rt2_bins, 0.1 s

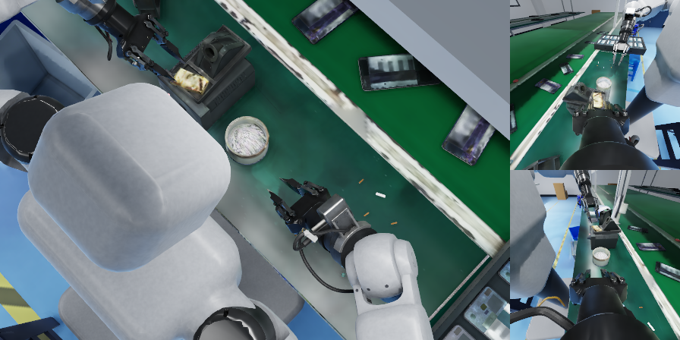R 237 -55 101, 4 75 -66, 100 -5 1, 29. L 257 228 134, 23 -67 -70, -94 -33 0, 36. Camera 5 -232 1284, 18 19 -97, 71 -70 0

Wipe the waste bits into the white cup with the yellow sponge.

0 129 133 127 128 128 129 172 128 128 128 128 128 128 152
